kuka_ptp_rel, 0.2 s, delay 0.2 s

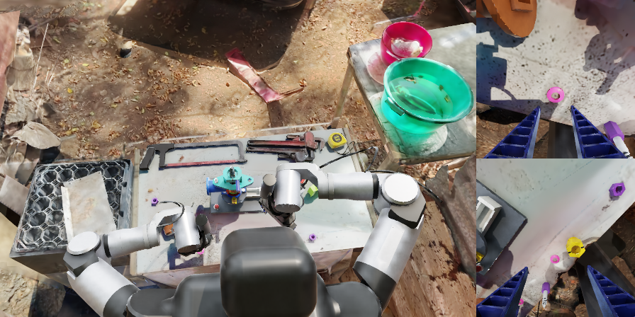R joints -90 -59 79 -119 -90 76 41, 290 -110 154, 0 -1 -100, -76 -65 0, 77. L joints -48 59 -64 -128 60 84 -11, 230 166 41, 0 0 -100, 38 -92 0, 42. Camera 18 17 1204, 44 -1 -90, -6 -100 -2

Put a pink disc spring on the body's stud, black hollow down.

R: GRIP(76.8)
L: PTP_REL {A1 0.43, A2 -0.06, A3 -0.26, A4 0.28, A5 -0.54, A6 -0.37, A7 0.19}
L: GRIP(42.6)
